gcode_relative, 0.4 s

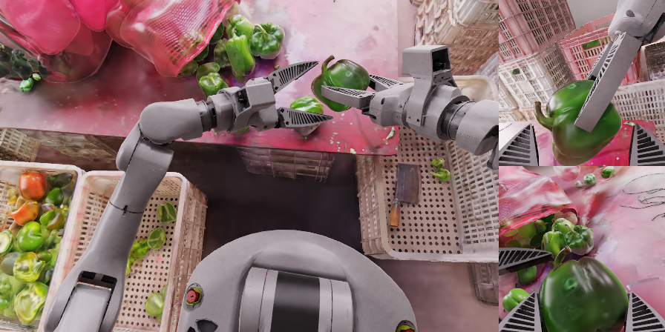R 640 -57 193, 57 58 -59, 51 -81 -30, 98. L 618 -1 195, 46 -82 -34, -87 -35 -34, 108. Camera 269 19 772, 28 17 -94, 15 -98 -13

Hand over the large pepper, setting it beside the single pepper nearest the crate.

T1 G91 G1 X-0.4 Y0.4 Z0.3 A0.0 B0.0 C0.0 S92.1
T2 G91 G1 X-6.6 Y12.5 Z5.2 A0.0 B0.0 C0.0 S110.1
